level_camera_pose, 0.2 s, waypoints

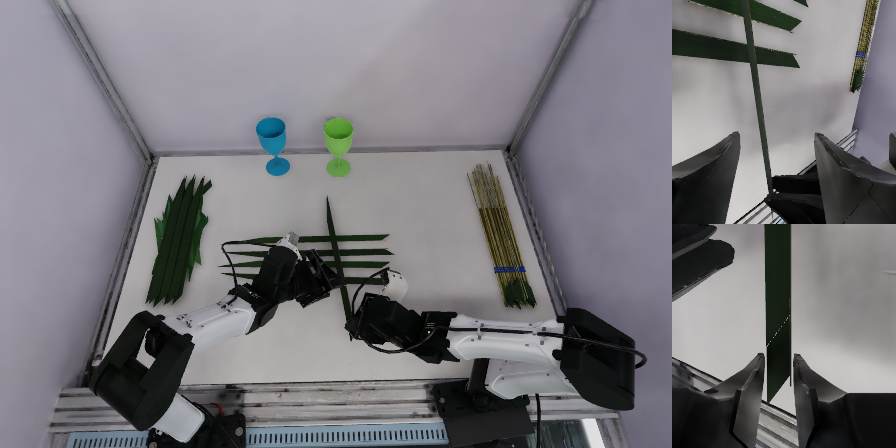R 39 906 318, -49 67 56, 83 55 7, 21. L -16 882 401, 62 58 54, 63 -77 10, 56. Camera 985, -1 84 55, 100 1 0
R510727330451567556583555507021 L496720350562558554563423510056

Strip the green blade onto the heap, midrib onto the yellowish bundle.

R508721332449559562579561508016 L499721353562555556562422509051
